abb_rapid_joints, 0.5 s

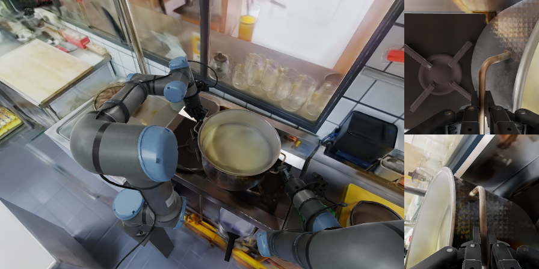R joints -53 -103 -153 52 95 64, 442 -108 195, 67 62 -40, -1 -54 -84, 9. L joints -65 -90 -111 -78 73 26, 473 295 196, 0 -32 -95, -1 -95 32, 10. Camera -88 -62 1006, 50 31 -81, 53 -85 0
T_ROB_R: MoveAbsJ [-53.2,-102.7,-153.1,52.2,95.0,63.6], vmax, fine, tool0;
T_ROB_R: g_MoveTo 9.3;
T_ROB_L: MoveAbsJ [-65.3,-89.6,-111.1,-77.5,73.3,26.2], vmax, fine, tool0;
T_ROB_L: g_MoveTo 9.5;

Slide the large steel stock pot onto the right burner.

T_ROB_R: MoveAbsJ [-54.7,-102.4,-153.3,52.1,96.0,63.0], vmax, fine, tool0;
T_ROB_R: g_MoveTo 0.0;
T_ROB_L: MoveAbsJ [-66.2,-89.4,-111.5,-77.2,73.0,25.4], vmax, fine, tool0;
T_ROB_L: g_MoveTo 0.5;
